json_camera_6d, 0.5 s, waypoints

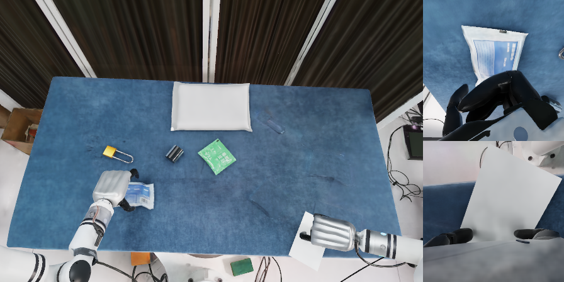R 315 280 839, -5 46 89, -99 -11 0, 53, tips -19 89 126, -31 133 143, -33 83 89, -45 83 72, -61 80 64. L -234 156 837, 38 38 84, 3 -92 40, 85, tips 4 78 137, 15 149 145, 23 84 90, 37 81 75, 53 79 68. Camera 885, 3 -38 -92
{"right": {"position": [0.315, 0.280, 0.839], "rotation": [-0.097, 0.884, -0.458, -0.994, -0.109, 0.000], "gripper": 0.053, "thumb": [-0.019, 0.089, 0.126], "index": [-0.031, 0.133, 0.143], "middle": [-0.033, 0.083, 0.089], "ring": [-0.045, 0.083, 0.072], "little": [-0.061, 0.080, 0.064]}, "left": {"position": [-0.234, 0.156, 0.837], "rotation": [-0.924, 0.127, 0.362, 0.030, -0.917, 0.399], "gripper": 0.085, "thumb": [0.004, 0.078, 0.137], "index": [0.015, 0.149, 0.145], "middle": [0.023, 0.084, 0.090], "ring": [0.037, 0.081, 0.075], "little": [0.053, 0.079, 0.068]}}

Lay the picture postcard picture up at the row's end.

{"right": {"position": [0.319, 0.286, 0.839], "rotation": [-0.062, 0.883, -0.465, -0.997, -0.076, -0.010], "gripper": 0.052, "thumb": [-0.019, 0.089, 0.126], "index": [-0.031, 0.133, 0.143], "middle": [-0.033, 0.083, 0.089], "ring": [-0.045, 0.083, 0.072], "little": [-0.061, 0.080, 0.064]}, "left": {"position": [-0.234, 0.156, 0.837], "rotation": [-0.923, 0.127, 0.362, 0.030, -0.917, 0.398], "gripper": 0.091, "thumb": [0.004, 0.078, 0.137], "index": [0.015, 0.149, 0.145], "middle": [0.023, 0.084, 0.090], "ring": [0.037, 0.081, 0.075], "little": [0.053, 0.079, 0.068]}}
